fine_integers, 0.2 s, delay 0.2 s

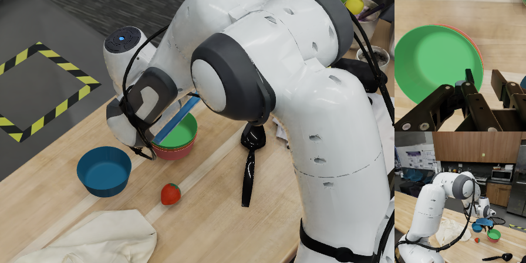R 557 -164 71, 0 -18 -98, 0 98 -18, 29. Camera -100 472 1157, 42 -50 -76, -77 -64 0
55732,-16411,7064,-48,31288,-2772,2945

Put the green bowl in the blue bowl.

55732,-16411,7064,-48,31288,-2772,0
